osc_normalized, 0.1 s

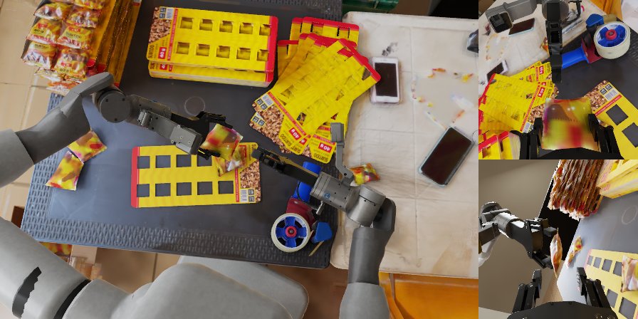R 395 85 191, 4 100 -1, 43 -2 -90, 46. L 385 175 198, 25 -77 -59, -92 1 -40, 61. Camera 127 7 1142, 24 11 -96, 43 -90 0

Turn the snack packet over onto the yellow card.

[-0.002, 0.017, -0.003, 0.018, -0.001, 0.008, -0.26, 0.006, -0.014, 0.002, 0.000, 0.000, 0.000, -0.57]
